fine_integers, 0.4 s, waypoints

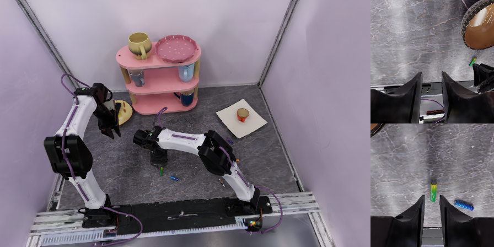R 208 75 44, 17 2 -99, -1 -100 -2, 21. L 322 268 158, 4 -13 -99, 15 -98 13, 26. Camera -176 -25 925, 57 -3 -82, -7 -100 -1
20805,7529,4387,-31128,257,-2660,2086,32204,26769,15827,29990,2328,513,2609

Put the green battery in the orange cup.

20245,7397,3256,-31393,758,-2640,2224,32204,26750,15838,29978,2323,514,2644
